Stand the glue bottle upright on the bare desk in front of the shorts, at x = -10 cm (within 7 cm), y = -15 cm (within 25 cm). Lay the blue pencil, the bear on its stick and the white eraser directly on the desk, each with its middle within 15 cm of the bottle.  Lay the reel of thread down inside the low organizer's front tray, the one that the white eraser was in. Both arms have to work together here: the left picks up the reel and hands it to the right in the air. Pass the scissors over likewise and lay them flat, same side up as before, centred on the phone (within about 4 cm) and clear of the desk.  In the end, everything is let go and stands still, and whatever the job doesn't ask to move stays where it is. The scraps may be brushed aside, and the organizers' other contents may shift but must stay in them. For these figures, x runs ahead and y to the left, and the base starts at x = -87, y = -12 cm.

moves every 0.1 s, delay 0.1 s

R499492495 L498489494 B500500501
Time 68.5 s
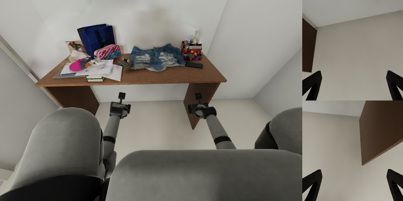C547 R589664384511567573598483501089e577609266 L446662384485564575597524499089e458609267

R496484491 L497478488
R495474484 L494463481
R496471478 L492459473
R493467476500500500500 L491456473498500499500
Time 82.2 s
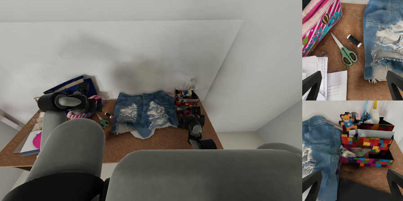C546 R559634352502534594600494500089e564608222 L422612345492580559599501513089e438598250

B519496500
B519495500
B519495500
B519495500
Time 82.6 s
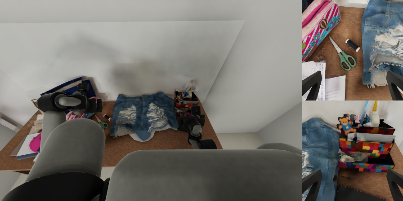C546 R556631347501534594600494501089e562605217 L419609339491580559599501513089e435595244

B518495500
B518495500
B518495500
B519496500
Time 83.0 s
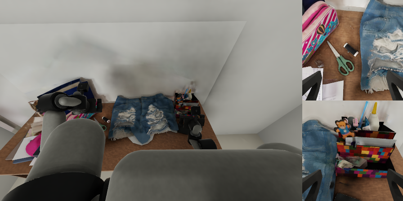C546 R555634351502534594600494500089e561608221 L419612344492580559599501513089e434598249

B519496500
B519496500
B519495500
B518495500
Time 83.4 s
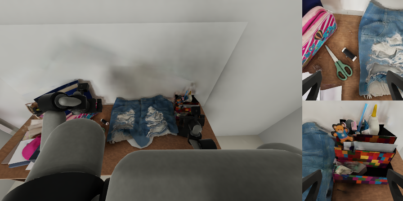C546 R559635349501534594600494501089e565609219 L422613342491580559599501513089e438600247

B518495500
B518495500
B514496500
B509498500
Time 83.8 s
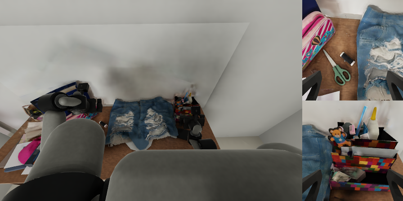C546 R559636350502534594600494500089e564610220 L422614344492580559599501513089e437600248

hold
hold
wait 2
R492500507504501498490
R485500513507501495490
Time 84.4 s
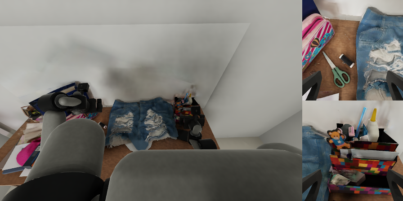C546 R556634352502533594600493500086e562608223 L420611345492580559599501513089e436598250

R479500520510502493480
R482496523512502492485e475505520
R484497519509501494493e470504515
R491498517505501498495
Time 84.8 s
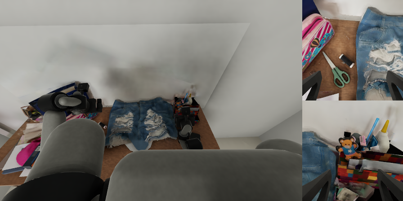C546 R549635359507520598599483497063e557610229 L420611345492580559599501513089e436598250

R495499517503501499494
R498496517503501499500e492501516
R500494511e500500510 Le500499500
R501496508
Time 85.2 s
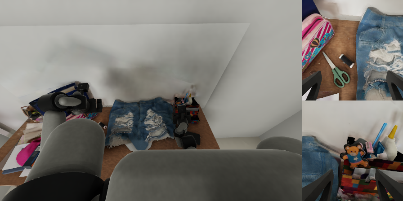C546 R546636364508517598598482496057e552611234 L420611345492580559599501513089e436598250

R500497509501500499500
R499500508
R500499508502500499500
R500497508
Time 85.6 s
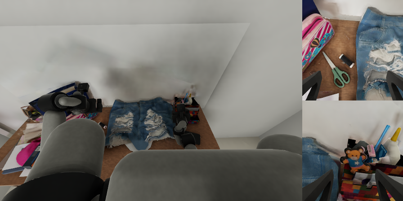C546 R546637367507517598598481496057e552611237 L420611345492580559599501513089e436598250

R500497509
R502495507e492499506
R502495504e493499502
R501497501
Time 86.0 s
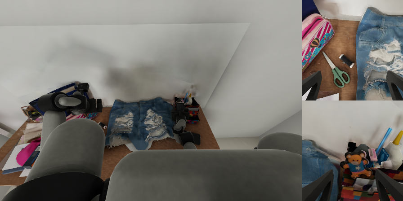C546 R546636370508515599598480495057e551611240 L420611345492580559599501513089e436598250

hold
hold
R500500506501500499500
R501501512501500498500
R502500511
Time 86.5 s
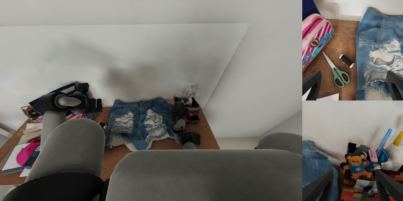C546 R545637371507515599598480496057e550611240 L420611345492580559599501513089e436598250

R503494512e494499510
R502496512e494499511
R501498511
R501497510
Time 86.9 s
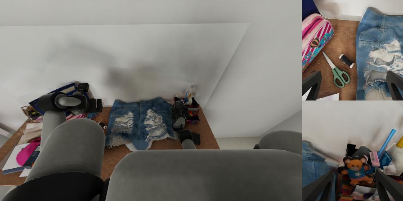C546 R546638375508514599598479495057e549611244 L420611345492580559599501513089e436598250

R501497510
R501498510
R501497510
R501496507
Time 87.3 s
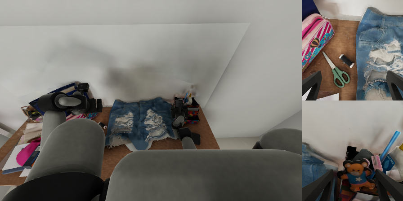C546 R546638378508514599598479495057e549611247 L420611345492580559599501513089e436598250

R500497504501500500460
R500497503501500500460
R500498502501500500460
R501497502500500500460
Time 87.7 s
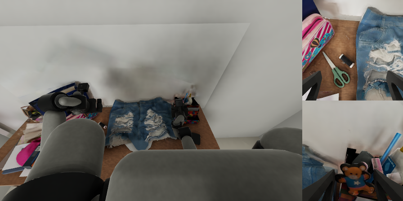C546 R546638379508514599598479495052e548611248 L420611345492580559599501513089e436598250

R501497502500501500460
R500497502
R500498502
hold
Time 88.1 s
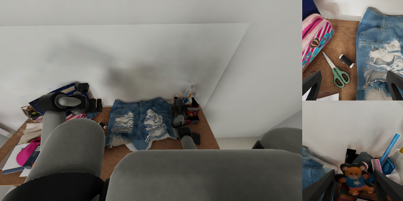C546 R546638379508513599598479495052e548611249 L420611345492580559599501513089e436598250

hold
hold
R500487499
R501473499
R499453500
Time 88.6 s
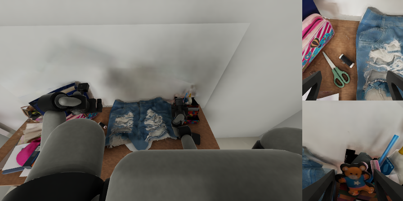C546 R547634379509514599598479494052e548611249 L420611345492580559599501513089e436598250

R499448499
R499444497
R499446497
R486464502494494501490
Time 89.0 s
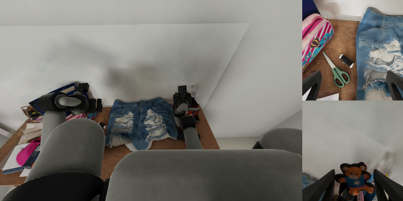C546 R547612380510513599598480493052e548611248 L420611345492580559599501513089e436598250

R473479509488489503490
R468492512486488504490
R468498513486489505490
R467504511486488505490
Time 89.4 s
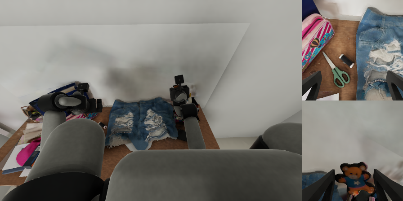C546 R539606382498528596598482507052e549610254 L420611345492580559599501513089e436598250

R465506508486487505490
R469508499486486502490
R470507492486485501490
R474508484487484498490
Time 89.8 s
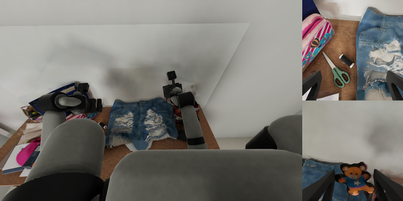C546 R524609385478549584595493529052e550607265 L420611345492580559599501513089e436598250

R478513478488484496490
R482515472488484495490
R484512469489484494490
R492505481495490496490
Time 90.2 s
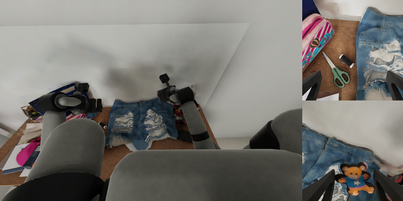C546 R514614376464564567586495551052e558604270 L420611345492580559599501513089e436598250

R494506480495490496490
R491511470493487494490
R492508475494489495490
R495509476494490495490
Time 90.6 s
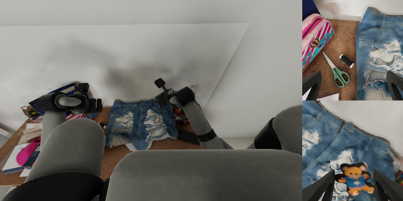C546 R510617366459572556577495564052e567602272 L420611345492580559599501513089e436598250

R494511470493488494490
R492509472494489495490
R497510474495490494490
R496511470494487493490
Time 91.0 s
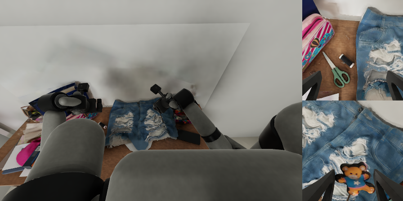C546 R507621357457579545567495574052e573599273 L420611345492580559599501513089e436598250

R495511472494489495490
R500511474495490494490
R499513468494488492490e520482509
R498512471495489494490
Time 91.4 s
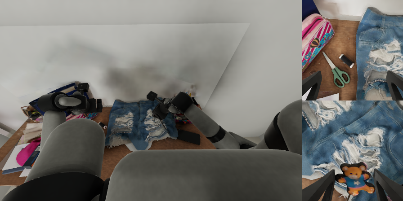C546 R504626345458586530552496585052e580594276 L420611345492580559599501513089e436598250

R503511477497491492490
R503515472496489491490
R501514473496490493490
R505514475496491492490
